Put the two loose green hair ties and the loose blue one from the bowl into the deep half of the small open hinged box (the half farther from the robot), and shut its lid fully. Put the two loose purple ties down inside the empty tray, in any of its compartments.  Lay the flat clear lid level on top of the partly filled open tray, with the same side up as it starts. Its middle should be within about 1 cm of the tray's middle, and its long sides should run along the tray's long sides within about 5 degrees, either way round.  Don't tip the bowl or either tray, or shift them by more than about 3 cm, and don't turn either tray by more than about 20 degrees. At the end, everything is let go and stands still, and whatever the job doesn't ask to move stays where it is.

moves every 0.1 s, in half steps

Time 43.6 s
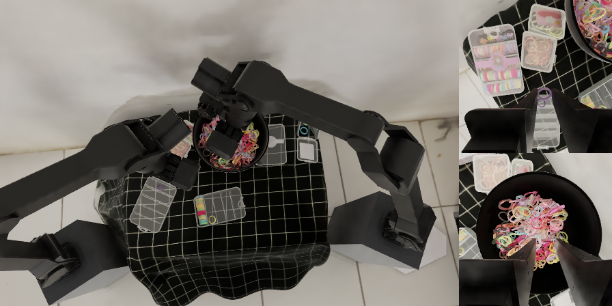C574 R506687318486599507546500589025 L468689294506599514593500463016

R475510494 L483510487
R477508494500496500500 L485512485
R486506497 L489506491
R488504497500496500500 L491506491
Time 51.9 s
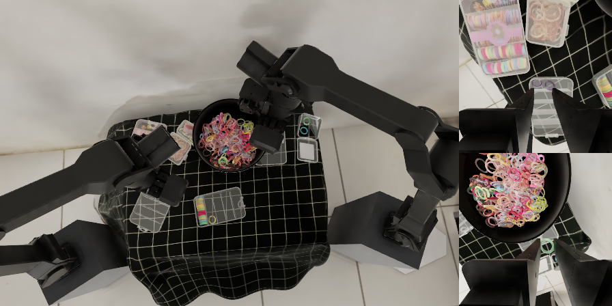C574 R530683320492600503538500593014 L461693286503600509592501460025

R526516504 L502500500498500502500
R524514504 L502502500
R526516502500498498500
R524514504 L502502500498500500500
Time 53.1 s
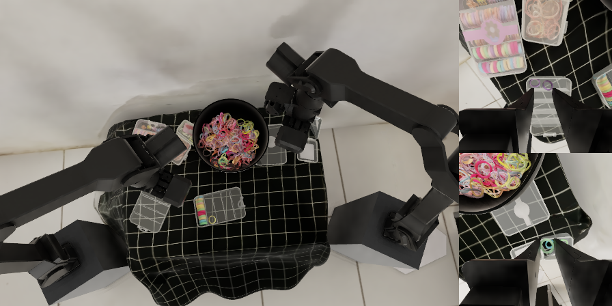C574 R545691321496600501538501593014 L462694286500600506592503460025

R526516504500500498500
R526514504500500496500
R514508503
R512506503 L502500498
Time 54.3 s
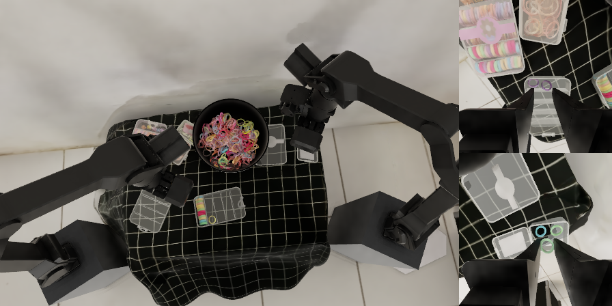C574 R554696323499600500538501593014 L463694285498600504592503460025

R506504501 L504504496494500505500
R508506501 L506504495494500505500
R508506501500500498500 L506504497494500505500
R508504499 L506504497494500505500
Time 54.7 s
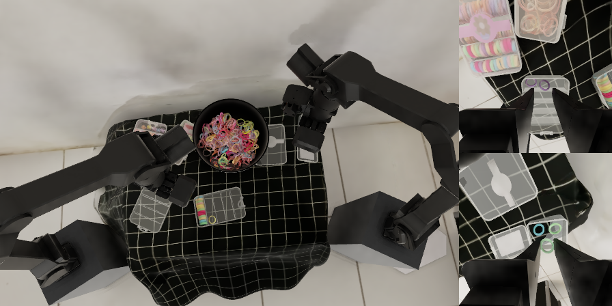C574 R556697323499600499538501593014 L464695285495600500592505460025

R508504501 L506504495494498505500
R506504499 L504504498
R504504502 L502504500
R502506500 L502506500
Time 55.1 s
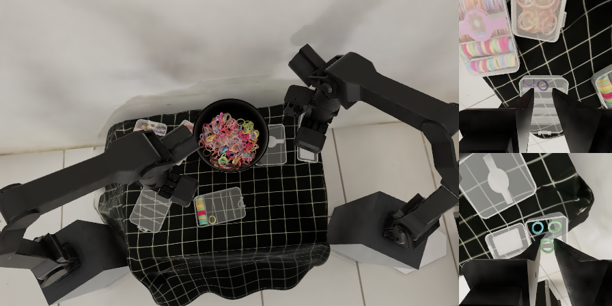C574 R557698323500600499538501593014 L465696284494600499592505461025

R504508500 L500508500
R504508500 L500508500
R504508500 L500510498
R504508502 L502508498
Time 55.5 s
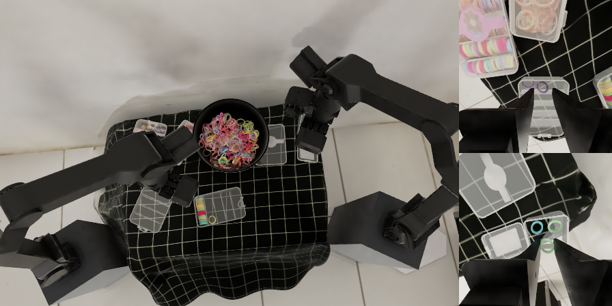C574 R557699323499600499538501593014 L465698285494600499592505461025

R502506500 L500506498
hold
hold
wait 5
R502508500 L500506500
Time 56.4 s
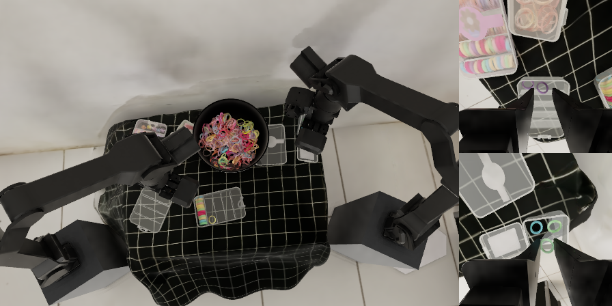C574 R558700323499600499538501593014 L465698284494600498592505461025

R502518500 L500514498
R502512500 L500514498
L498512498
L500510502
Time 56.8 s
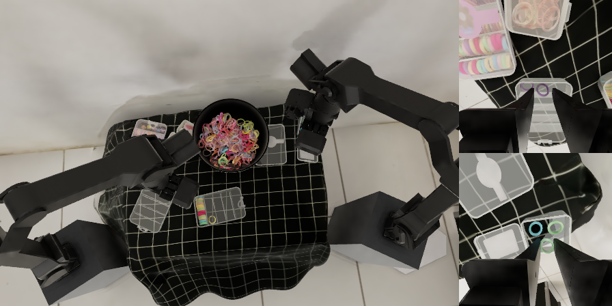C574 R558702323500600499538501593014 L465701284494600498592505461025

L502510502
L500506500
hold
hold
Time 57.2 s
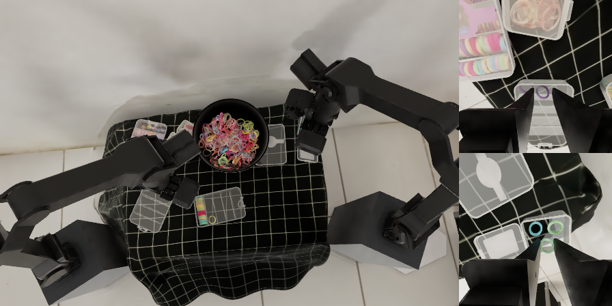C574 R558702323500600499538501593014 L465702284493600498592505461025

hold
R500500500500500498514 L500500500500500500485
R500500500500498498512 L500500502500500498485
R500498500500498500507 L500500500500500500494
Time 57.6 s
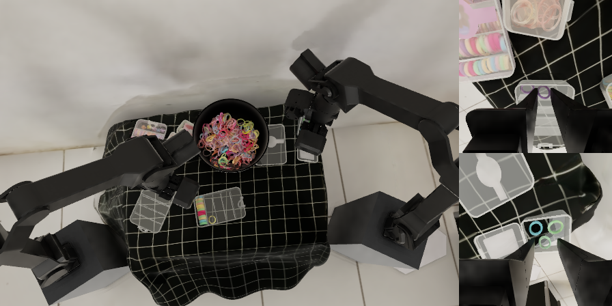C574 R558702323500600499537501593026 L465702284494600498592505461015

L498500498500500500495
L500500500500500500495
L500500500500500500495
L500500502500500500504
hold
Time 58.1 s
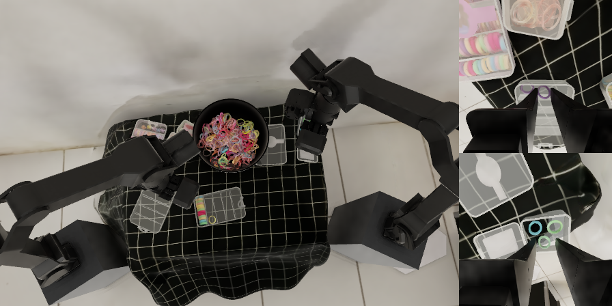C574 R558702323500600499537501593025 L465702284494600498592505461015

R497492492502500498519 L502496500500498500500
R495484484506500497519 L500492500500496500500
R494480480506498499507 L500490500500494500500
R494480480504498500500 L500488502500494500500
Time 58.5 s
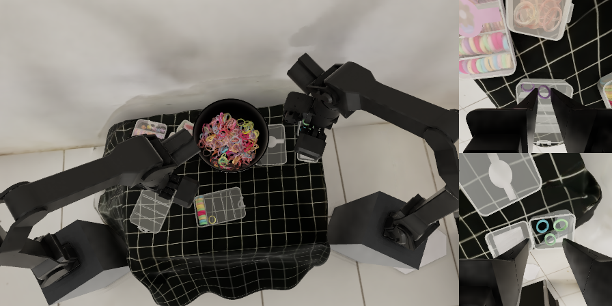C574 R557699320501600502536497593043 L465700284494600498593505463015

R494480478504498498500 L502488500500494500500
R494480480506496497500 L500490500
R494482478506496497500 L502496500502486500500
R494486476506498497500 L502498500502476500500
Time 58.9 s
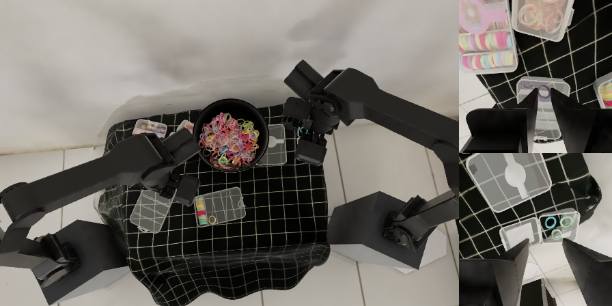C574 R556695316502600506533494594043 L465699284494600498595505470015

R494490478506498497500 L500500500502474500500
R494494478506498499500 L498500500500472500500
R494496476506496499500 L498500500500468500500
R492504475512492495500 L500500498502464500500
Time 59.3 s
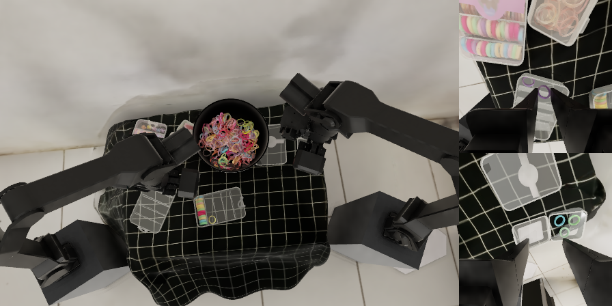C574 R554693312503599511531489594043 L465699284494600498599505491015

R494510478518492494500 L502500500502464500500
R495506488514494497500 L500500500500478502500
R497508490510496497500 L500500502502480500500
R497512490512496497500 L500500500502478500500
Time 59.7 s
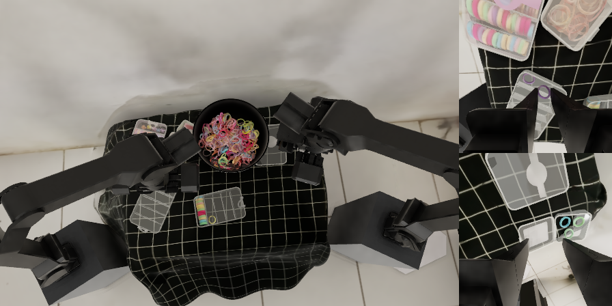C574 R553695309505598520526479594043 L465699284495600498599506508015

R497514488512494497500 L500502498500476500500
R497512490510496497500 L500500500500478500500
R497512492510496497500 L500500500502480500500
R497512494510496497500 L500500500502480500500
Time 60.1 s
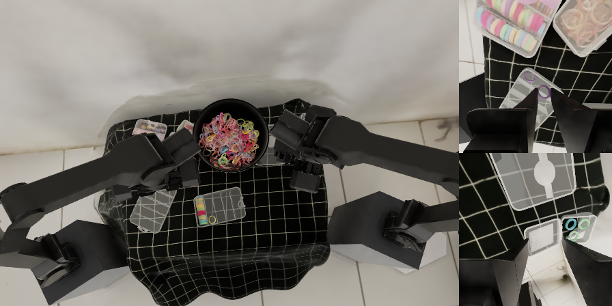C574 R553698307506596528522472593043 L465699284495600499597505524015

R497510494508496497500 L500500500500484500500
R499512494508496497500 L500500500500486502500
R499510494508496497500 L500500502500486500500
R499510494508498497500 L500502500500486500500
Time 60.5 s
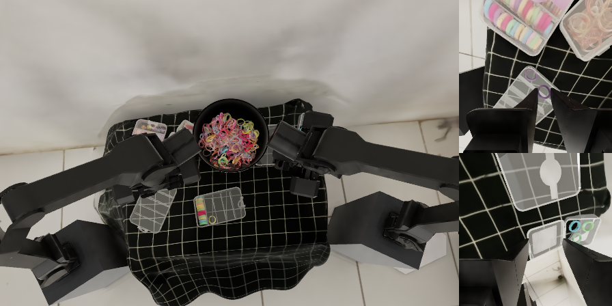C574 R552700306506594533519466592043 L465699284495600498594506534015

R500506496508498497500 L500502500500488500500
R500508496506498497500 L500502500502490500500
R497508494506496497500 L500500500502490500500
R500506496 L500500498500492500500
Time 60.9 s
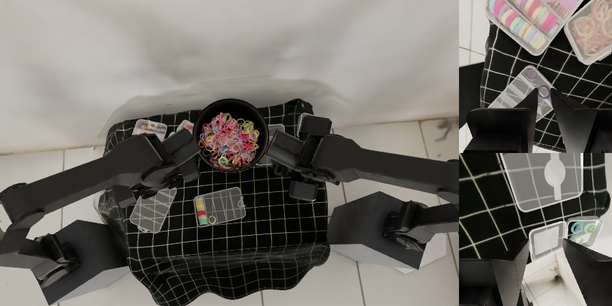C574 R552701305507592538516462591043 L465699284495600499591505541015

R502506498 L500500500500492500500
R502510500 L500500500500490500500
R500510500 L500502500500488500500
R500510500 L500500500500488500500
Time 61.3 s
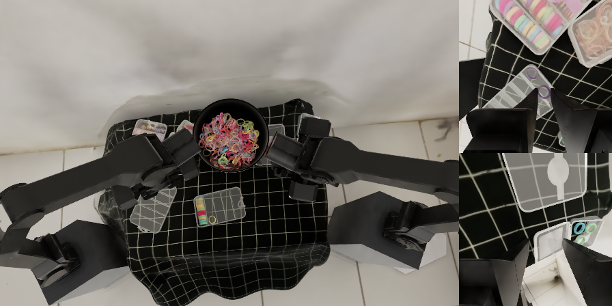C574 R552702305507592538516461591043 L465699285495600499588505547015

R500510500 L500500500500486502500
R500508500 L500500500500488500500
R500506498 L500502500502478500500
L498502500502468500500
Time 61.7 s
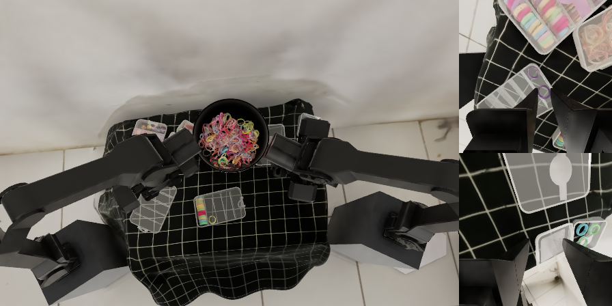C574 R552704305507592538516461591043 L465699285495600499582505558015

L500500500502462500500
L500500500502464500500
L500502498500478502500
L498500498500492502500
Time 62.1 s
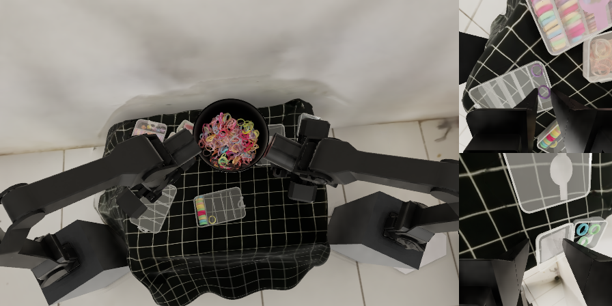C574 R552704305507592538516461591043 L465699284495600499568504573015

L498500500
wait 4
L500504502
L500506500
L500506500
